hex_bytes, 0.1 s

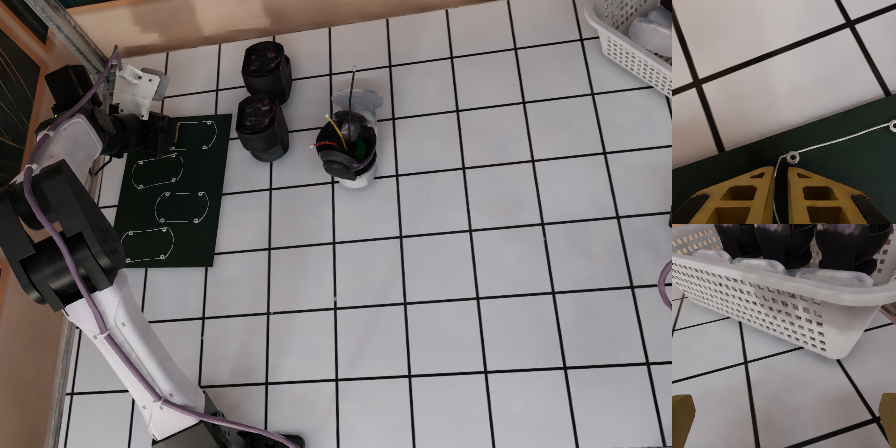R 343 798 335, 21 29 93, 97 9 -25, 93. L -464 861 560, 22 81 54, 92 0 -38, 4. Camera 877, -19 91 38, 98 20 0

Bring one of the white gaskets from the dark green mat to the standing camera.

80080080080080080000084E7EF7A782282B819FFF
